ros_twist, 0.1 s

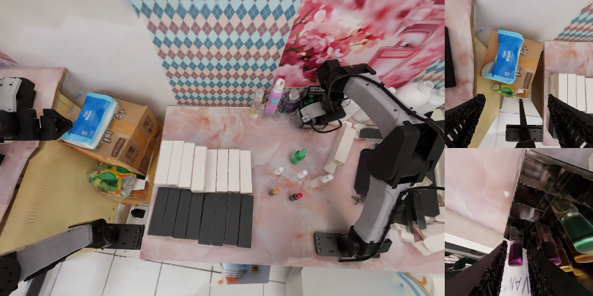R 452 -385 72, 6 -34 -94, 97 23 -2, 30. L 274 445 314, 49 1 -87, 1 -100 0, 94. Camera 67 -3 705, 36 3 -93, 3 -100 -2

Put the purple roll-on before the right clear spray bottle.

right_twist: {linear: {x: 0.000, y: 0.003, z: -0.003}, angular: {x: 0.00, y: 0.00, z: 0.00}}
right_gripper: {position: 0.030}
left_twist: {linear: {x: 0.000, y: 0.000, z: 0.000}, angular: {x: 0.00, y: 0.00, z: 0.00}}
left_gripper: {position: 0.094}
